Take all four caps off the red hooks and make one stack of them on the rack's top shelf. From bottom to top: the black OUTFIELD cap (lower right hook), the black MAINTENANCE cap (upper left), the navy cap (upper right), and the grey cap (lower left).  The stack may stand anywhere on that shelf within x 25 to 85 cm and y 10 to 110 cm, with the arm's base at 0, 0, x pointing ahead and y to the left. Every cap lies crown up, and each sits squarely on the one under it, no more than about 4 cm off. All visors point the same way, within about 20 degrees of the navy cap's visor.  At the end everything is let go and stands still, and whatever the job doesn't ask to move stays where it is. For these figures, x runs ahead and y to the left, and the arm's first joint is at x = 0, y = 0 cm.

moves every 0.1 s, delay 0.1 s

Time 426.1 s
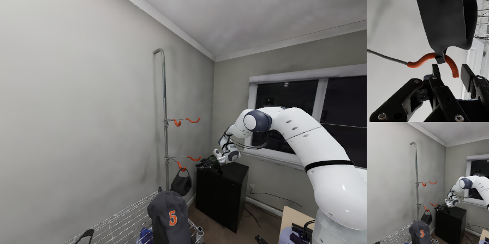C509 R524625460404526487516510402034e599518389

R499498508
R499500504
R499500501
hold
hold
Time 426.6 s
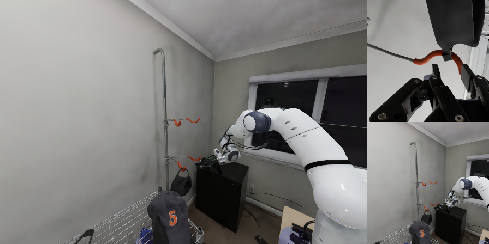C509 R524624463403523488514510402034e600520390

hold
hold
hold
hold
R496501499
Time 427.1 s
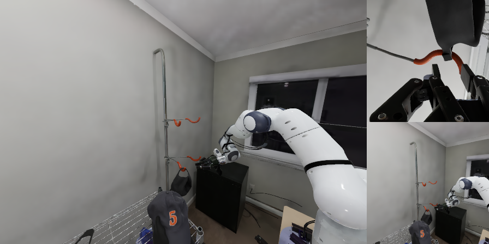C509 R524624463403523488514509401034e600520390

R492502499
R481505500
R473508501
R468511501
R467515502501500497500
